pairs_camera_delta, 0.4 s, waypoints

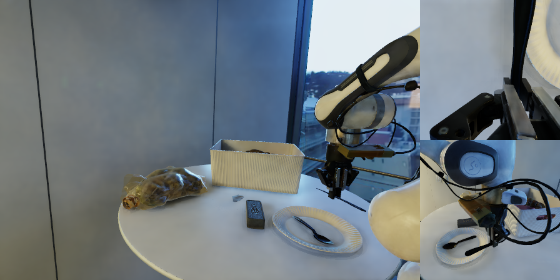R 401 176 675, -3 99 15, -99 -1 -12, 16. Camera 338, 3 -99 -15

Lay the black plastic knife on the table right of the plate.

position x=-6 y=+43 z=+24 rotation rx=+2.2 ry=-34.4 rz=-5.9 grip=-16
